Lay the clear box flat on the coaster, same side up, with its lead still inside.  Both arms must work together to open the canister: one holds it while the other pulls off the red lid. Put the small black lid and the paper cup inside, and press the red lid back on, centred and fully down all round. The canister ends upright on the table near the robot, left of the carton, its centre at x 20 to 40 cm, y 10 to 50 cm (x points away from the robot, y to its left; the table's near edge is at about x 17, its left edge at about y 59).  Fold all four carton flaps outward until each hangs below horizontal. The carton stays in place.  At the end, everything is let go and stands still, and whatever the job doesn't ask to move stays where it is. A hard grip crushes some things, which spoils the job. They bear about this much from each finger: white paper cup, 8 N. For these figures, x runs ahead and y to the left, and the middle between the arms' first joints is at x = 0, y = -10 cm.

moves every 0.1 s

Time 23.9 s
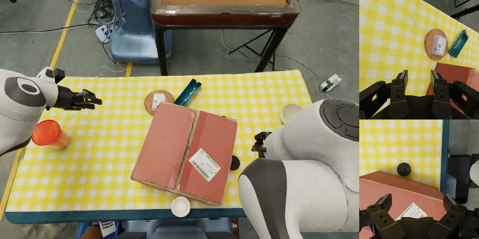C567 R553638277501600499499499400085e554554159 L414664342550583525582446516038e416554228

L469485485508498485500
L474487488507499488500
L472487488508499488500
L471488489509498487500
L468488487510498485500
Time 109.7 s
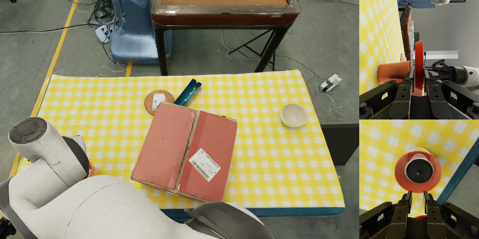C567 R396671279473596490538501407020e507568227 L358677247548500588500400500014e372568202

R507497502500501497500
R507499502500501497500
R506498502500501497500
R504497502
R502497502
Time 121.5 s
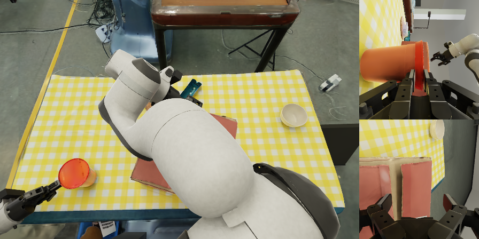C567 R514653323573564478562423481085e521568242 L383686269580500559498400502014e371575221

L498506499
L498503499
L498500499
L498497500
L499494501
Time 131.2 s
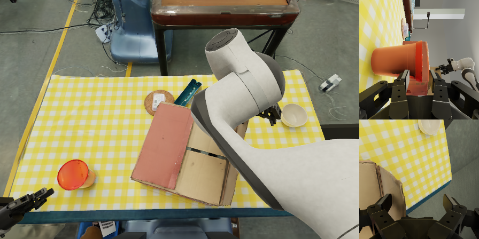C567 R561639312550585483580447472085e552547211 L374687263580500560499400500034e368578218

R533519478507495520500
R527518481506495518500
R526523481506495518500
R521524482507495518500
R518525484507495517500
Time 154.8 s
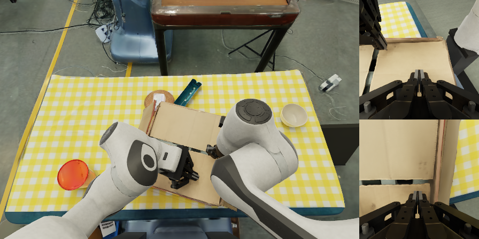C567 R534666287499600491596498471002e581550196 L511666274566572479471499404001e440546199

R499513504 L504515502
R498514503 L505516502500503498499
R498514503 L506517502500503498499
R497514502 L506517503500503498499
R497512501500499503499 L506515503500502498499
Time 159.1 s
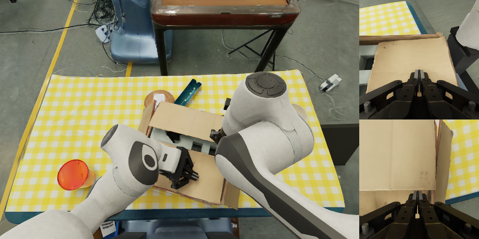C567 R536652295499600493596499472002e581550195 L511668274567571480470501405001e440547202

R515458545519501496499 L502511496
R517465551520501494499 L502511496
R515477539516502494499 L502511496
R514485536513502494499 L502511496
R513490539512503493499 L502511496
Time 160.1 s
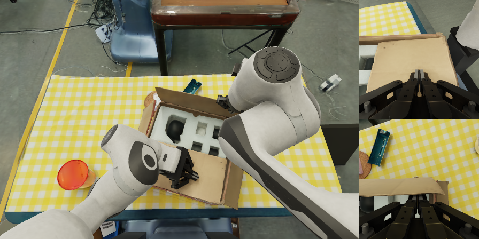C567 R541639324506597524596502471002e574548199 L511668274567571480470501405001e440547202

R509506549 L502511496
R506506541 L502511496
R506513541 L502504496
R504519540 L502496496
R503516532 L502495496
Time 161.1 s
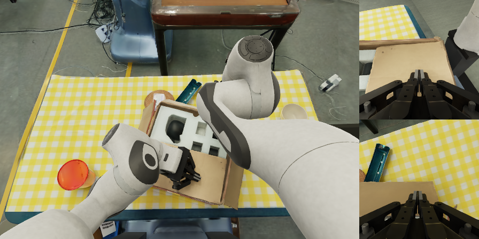C567 R543654347508596525596500471002e543550222 L513667273568570478469501405001e440547201

R502519515 L496484500
R500515512 L496485500
R500512510 L496486500
R499509509 L495487501
R499508508 L495491501
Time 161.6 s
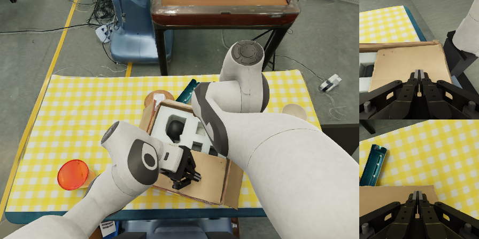C567 R543660350509596525596498471002e537553226 L513664273568570477468500405001e440546199

R499508508 L496496501
R499508508 L497500500
R499507508 L498503499
R499504507 L498504499
R498502505 L499504499
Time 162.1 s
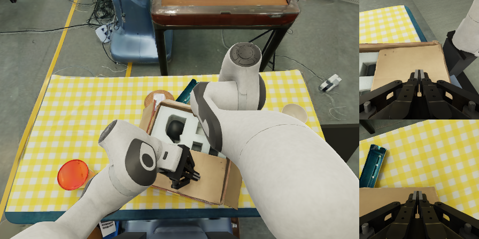C567 R543663352510596525596498471002e535555229 L512662273567571478469500405001e440546197

R498500504 L500503499
R498500504 L501503500
R498499504 L501502500
R498499504 L501501501
R499499503 L501501501
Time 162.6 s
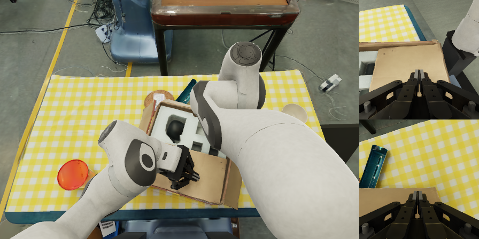C567 R543662353508596526596499471002e534555229 L511663273567571478469499405001e440546197

L502501501
L502501501
L502501501
L502501501
L501501501
L501501501
L501501501
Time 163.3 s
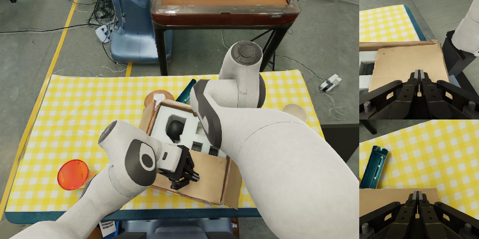C567 R543663353508596526596500471002e534555230 L511663273567571477469499405001e440546197

L501501501
L501500502
L501500502
L501499502
hold
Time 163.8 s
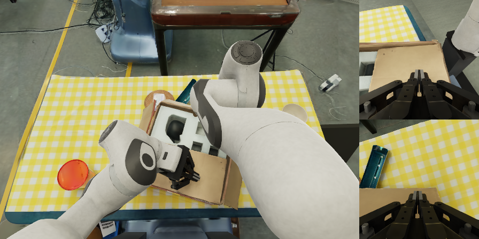C567 R543663353508596525596500471002e534555230 L512663273567571477468499405001e440546198

hold
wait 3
R493498486497500501499 L499500514500501500499
R486495473494500502499 L499500528500502500499
R479491462492500503499 L499499540500504500499
R482489465493500503499 L500500536499503499499
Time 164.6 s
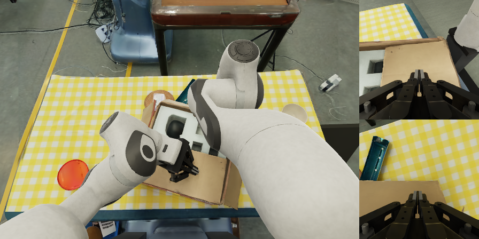C567 R539663348506598519596499472002e535554228 L511662280566572477466501406001e439547203

R482489458493501503499 L502501538498503499499
R484491453493501503499 L502501539497503499499
R483492447492502503499 L502500542498504500499
R486494455494502503499 L502499534498502500499
R486496453497501502499 L503498535497502500499
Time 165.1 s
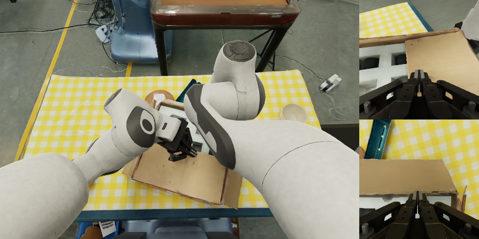C567 R533660337503599510596500472002e541551222 L510663293565572475461503408001e436549217

R487499451 L503497535496503500499
R485502446 L502496539496503501499
R485502453 L503495532496502500499
R483502453 L503495532496502500499
R483503452 L502496532496503500499
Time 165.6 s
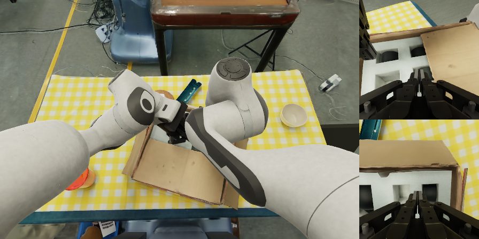C567 R529661322504600506596498472002e553547214 L509663307564571472457503410001e433554230

R483505450502501502499 L502495533496503501499
R483509452503501502499 L503497532496503501499
R486512455503500502499 L504501529496503501499
R490517465504500502499 L505509519496502501499
R493520474504500501499 L505514511496501501499
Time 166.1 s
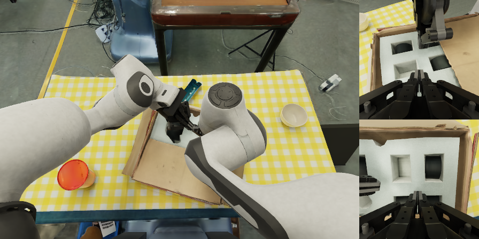C567 R524666307503600505596498472002e562547208 L508665319563571469453503412001e431561242

R496517483504501501499 L506513503496500502499
R498513489504501500499 L506512499497500502499
R499509494504501500499 L505510499
R499506497504501500499 L504506499
R499506498504501499499 L504504499
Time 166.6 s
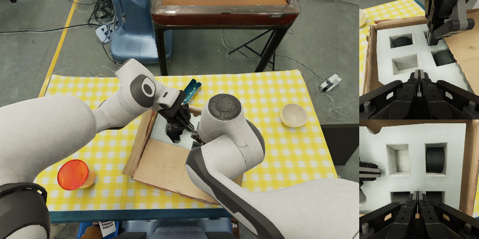C567 R523670303502600505596500472002e562547207 L508671320564569466453500412001e430564246

R500508498504501499499 L504503500
R500507498504501499499 L504503500
R500507498504501499499 L503503499
R500505499503501499499 L503504499
R501505499503501499499 L503506499
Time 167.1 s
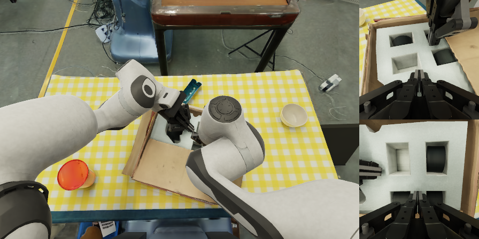C567 R523671303501600505596500472002e562547207 L508672320564569466453500412001e430564247

R501504500503501498499 L503508499
R501504500503501498499 L503510499
R501504499503501498499 L503510499
R500503499 L503510499
L503510499
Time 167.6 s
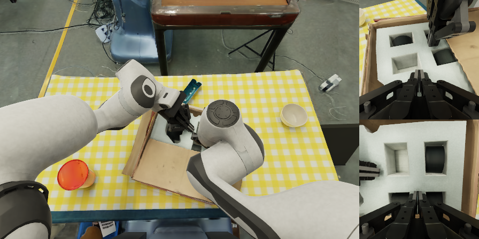C567 R523672303503600508596500471002e562547207 L508672320564569466453500412001e430564247

L503510499
L503510499
L503510499
L503510499
L503510499
L503510499
L503510499
L503510499
L503510499
L503510499
R498498494 L504510500
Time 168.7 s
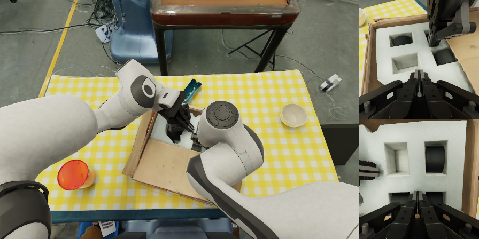C567 R523672303503600508596499471002e562547207 L508672320564569466453500412001e430564247

R496496488 L504510501
R495497485 L504510501
R495497482 L504510502
R497497481 L504510502
R498497482 L505510503
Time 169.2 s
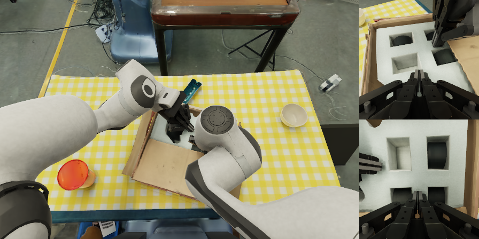C567 R522672301505599510596498471002e563547206 L508672320564569466453500412001e430564247

R498497482 L505510504
R498497482 L505510504
R499497485 L505510504
R499497487 L505510504
R500495489490500504499 L505510504
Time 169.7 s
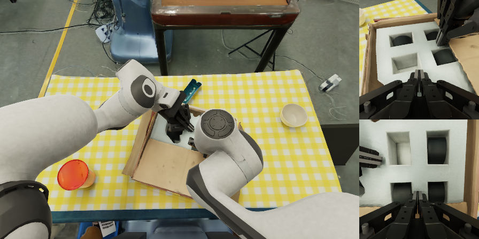C567 R521672299504599510595499470002e565547205 L508672320564569466453500412001e430565247

R500492489482500507499 L505510504
R499490489475499509499 L505510504
R499491489471498511499 L505510504
R497495490470498510499 L505510504
R496498491470497509499 L505510504
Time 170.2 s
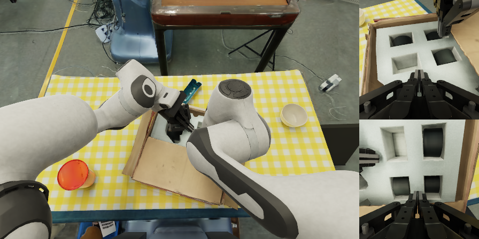C567 R522666298493598484595502468002e562547209 L509672320563569466453500412001e430565247

R494500492470497508499 L505510504
R493500492470496508499 L505510504
R493497489470496508499 L505510504
R492493487470496509499 L505510504
R489484480478497508499 L505510504
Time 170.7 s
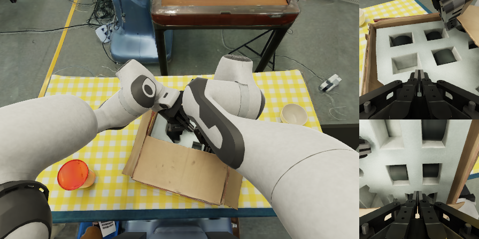C567 R522663294487586451595497469002e544550219 L509672320563569466453500412001e430565247

R487475476486498507499 L505510504
R484475482495499507499 L505510504
R479464475501499507499 L501493506
R478457467504500506499 L497476508
R476453455504500506499 L493460510
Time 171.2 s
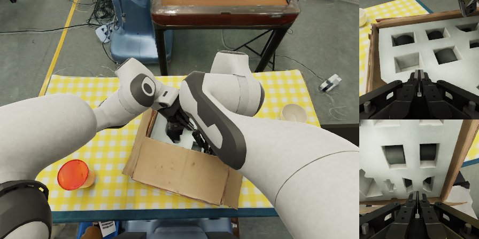C567 R520655288490584446595493471002e547549217 L508671322564570467453501412001e430564247

R472452447503500507499 L489446509
R472461445502499508499 L481442508499500503499
R473470446501499508499 L475443507499499504499
R477480452500499506499 L475451504499499504499
R480488456499499505499 L472457505499499504499
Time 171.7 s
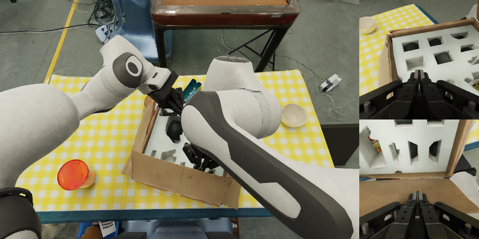C567 R512642273486585448595497470002e569548205 L501654328564570467452503412001e428562244

R481494460499499504499 L470462506498499503499
R482497461500499504499 L467463508498499503499
R486498470500499504499 L476470505498499503499
R486502470500499504499 L475469506498499503499
R485504469500499504499 L475467506498499503499
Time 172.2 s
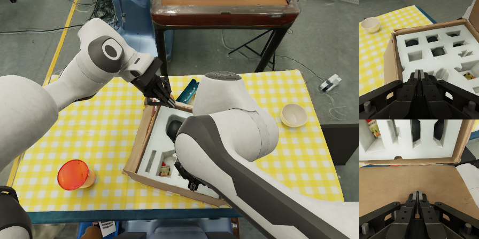C567 R507642263487584448595496470002e575549200 L491646333564570468453503412001e426561243

R483507466500499504499 L472464509497500503499
R486506471500499504499 L478469506497499503499
R483511468500500505499 L488478502498499503499
R481516465500500505499 L498487498498499503499
R482514467499500505499 L504492494497500503499
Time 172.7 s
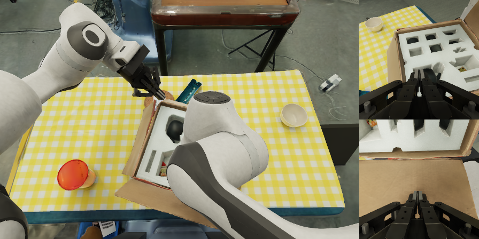C567 R503647254489585449596496471002e578549198 L482639337564570469453503412001e424561243

R480520466498500506499 L505493493497500503499
R477525467498501506499 L505493493497500503499
R479520472497502506499 L505493495498500502499
R477524472497501506499 L503494497
R476528474497501506499 L501495498
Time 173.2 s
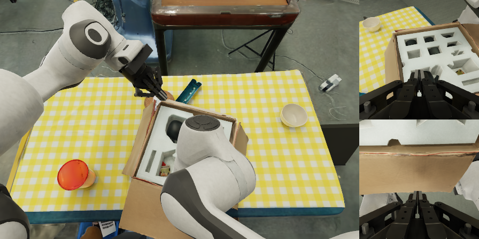C567 R500657246489586451596496472002e578549197 L484638335563570466453500412001e424561243

R478524479497501506499 L499497498
R481530481497501505499 L498499498
R483534485497501504499 L498499498
R485528489497500504499 L498499498
R488529492498499503499 L498499498
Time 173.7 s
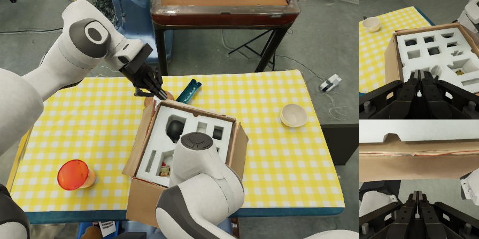C567 R496668242487587452595497470002e575548200 L484637335562571466453500412001e424561243

R490527495498499504499 L498500498
R491526496499499504499 L499500498
R492520496498499504499 L499501498
R492518496499499504499 L500502498
R492515496499499504499 L500502498
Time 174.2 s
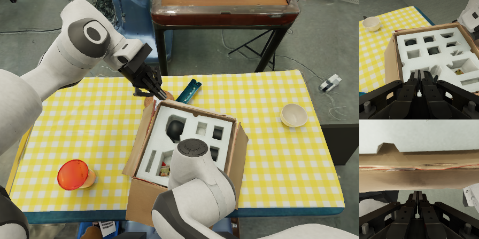C567 R496676243489588454595496470002e569547202 L483637335562571466453500412001e424561242

R492514496499499505499
R492513496499499505499
R492513496499499505499
R492513496499500504499
R493513496499500504499
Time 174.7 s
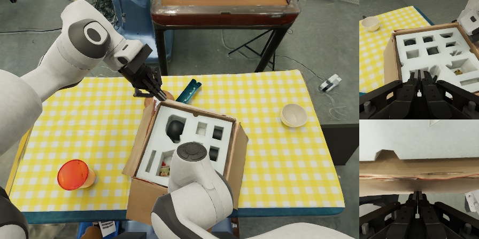C567 R496679243489590457595497470002e567547203 L483637335562571466453499412001e424561242

R493510496498499504499
R493507495498499504499
R492505495497499505499
R492504495497499505499
R492503495497499505499
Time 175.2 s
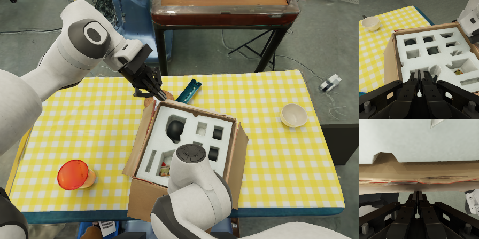C567 R496681243489590457596497471002e565547204 L483637335562571466453499412001e424561242

R493503496497500505499
R494503497498500504499
R496503498
R498502499
hold
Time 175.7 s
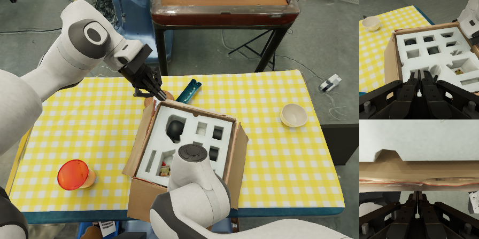C567 R494682242486588455596500471002e564547205 L483637335562571467453500412001e424561242

hold
hold
hold
R500484500500500500540 L501499501500500500540
R500469500500500500540 L501499501500500500540
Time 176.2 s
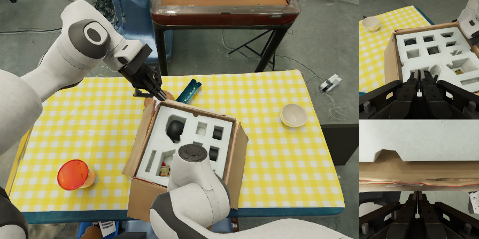C567 R494681242486588455596500471008e565547205 L483637335562571467453500412009e424561242

R500455499500500500540 L501499501500500500540
R502443502500500499540 L501499501500500500540
R506438506501501499540 L501499501500500500540
R509444508502501498540 L501499501500500500540
R514448514503501497535 L501499500500500500535
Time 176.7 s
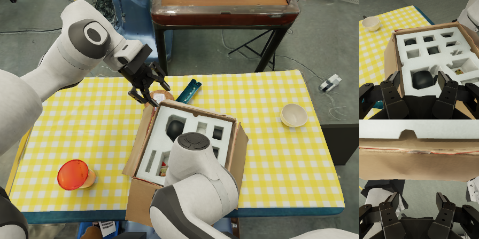C567 R492665243483586453596503472068e574548200 L483637335562571467453500412068e424561242

R517453519503501496523 L501499501500500500523
R518458521503501495511 L501499501500500500511
R518464523503501494500 L501499501
R518470521503501494500 L500499501
R517476518503501494500 L500499501
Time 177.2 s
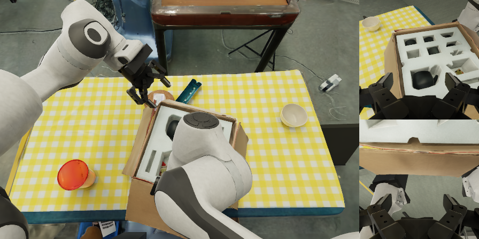C567 R493653249482586453596505472085e578549197 L483637335562571467453500412085e424561242

R517480516502501494500 L500500500
R517484513502501494500
R518486512502501494500
R518488512502501493500
R517488511502501493500
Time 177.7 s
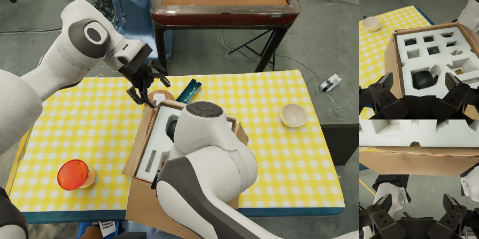C567 R494648253482587453596505472085e578549197 L483637335562571467453500412085e424561242

R517489511502501493500
R517489511502501494500
R516492509502501494500
R516494508501501493500
R516495506501501493500
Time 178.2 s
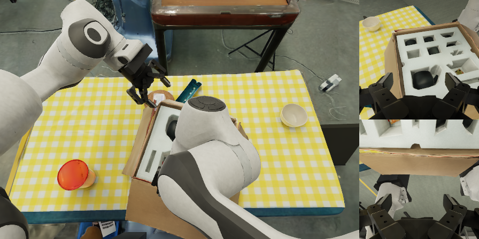C567 R495646255482587454596505471085e578549197 L483637335562571467453500412085e424561242

R515496505501501493500
R515497506502501493500
R515497505502501493500
R512497505501501494500
R507497503501501496500
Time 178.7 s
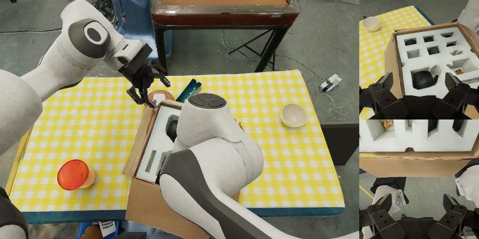C567 R498646256485588454596501471085e578549197 L483637335562571467453500412085e424561242

R503498501
hold
hold
R499500498
hold
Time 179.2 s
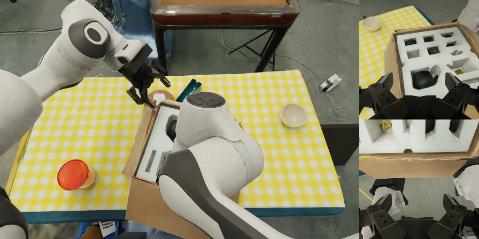C567 R498645257487588455596499471085e578549197 L483637335562571467453500412085e424561242

hold
hold
hold
hold
hold
